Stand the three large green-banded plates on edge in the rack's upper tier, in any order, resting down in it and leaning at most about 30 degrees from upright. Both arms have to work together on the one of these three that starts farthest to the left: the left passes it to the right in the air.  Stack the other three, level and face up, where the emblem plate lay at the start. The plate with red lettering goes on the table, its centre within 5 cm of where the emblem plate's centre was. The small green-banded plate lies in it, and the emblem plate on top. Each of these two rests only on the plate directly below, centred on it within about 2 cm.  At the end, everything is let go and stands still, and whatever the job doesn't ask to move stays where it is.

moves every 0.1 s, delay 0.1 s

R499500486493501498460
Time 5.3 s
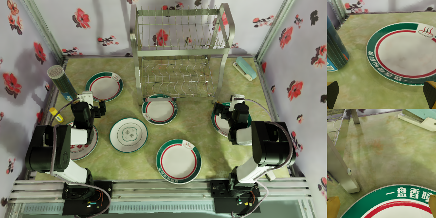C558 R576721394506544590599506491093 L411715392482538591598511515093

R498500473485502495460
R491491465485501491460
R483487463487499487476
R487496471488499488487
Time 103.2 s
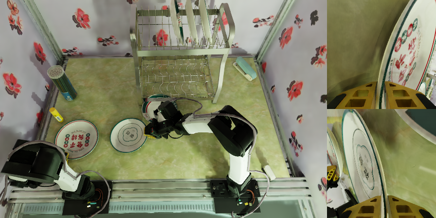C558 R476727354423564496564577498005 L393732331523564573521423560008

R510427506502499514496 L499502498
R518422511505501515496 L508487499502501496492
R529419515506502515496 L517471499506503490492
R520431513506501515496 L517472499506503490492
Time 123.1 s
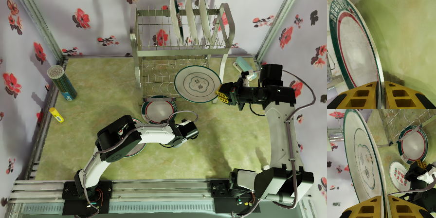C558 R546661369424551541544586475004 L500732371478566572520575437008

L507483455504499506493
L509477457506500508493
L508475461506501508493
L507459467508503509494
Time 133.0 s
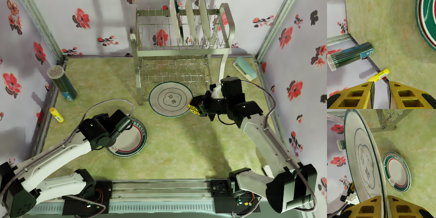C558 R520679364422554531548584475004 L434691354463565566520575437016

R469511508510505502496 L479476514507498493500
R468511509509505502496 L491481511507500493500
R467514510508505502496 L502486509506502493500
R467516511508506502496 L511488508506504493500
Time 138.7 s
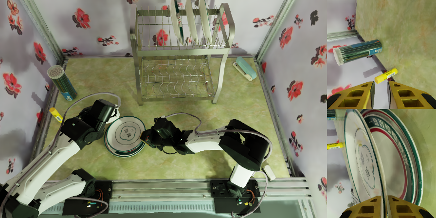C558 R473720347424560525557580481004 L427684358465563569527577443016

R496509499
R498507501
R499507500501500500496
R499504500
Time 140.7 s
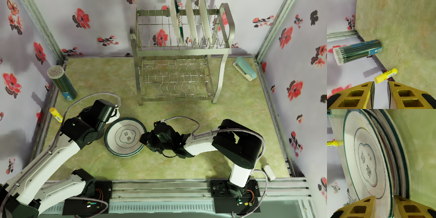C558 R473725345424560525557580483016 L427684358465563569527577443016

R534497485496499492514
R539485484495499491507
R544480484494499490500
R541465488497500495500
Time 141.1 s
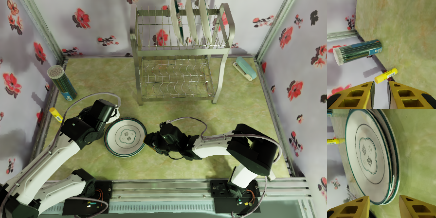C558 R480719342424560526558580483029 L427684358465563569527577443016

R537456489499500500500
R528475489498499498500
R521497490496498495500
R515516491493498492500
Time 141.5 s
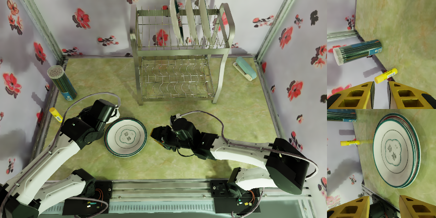C558 R487702341421553530552584487029 L427684358465563569527577443016

R513517492493498492500
R511514494494498493500
R511513494495498494500
R509510495496499495500
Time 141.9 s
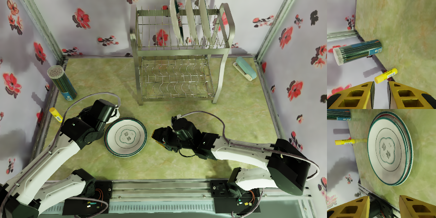C558 R488704340422556528554582485029 L427684358465563569527577443016

R506506495497499497500
R504503496
R502500498
hold
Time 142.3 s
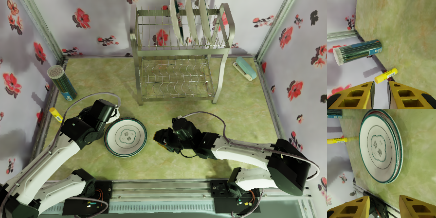C558 R490706339425561525558579483029 L427684358465563569527577443016

hold
hold
hold
hold
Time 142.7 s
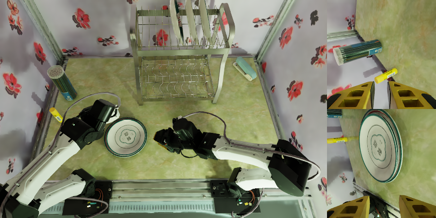C558 R490706339425561525558579483029 L427684358465563569527577443016

hold
hold
hold
hold
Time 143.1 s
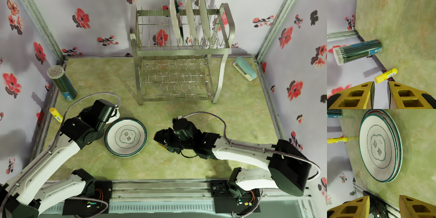C558 R490706339425561525558579483029 L427684358465563569527577443016

hold
hold
hold
hold
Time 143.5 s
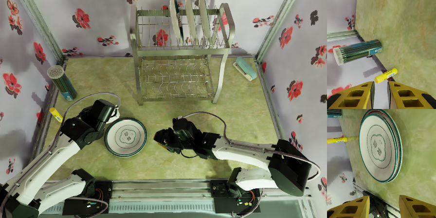C558 R490706339425561525558579483029 L427684358465563569527577443016

hold
hold
hold
hold
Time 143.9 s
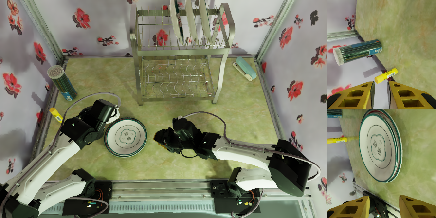C558 R490706339425561525558579483029 L427684358465563569527577443016

done
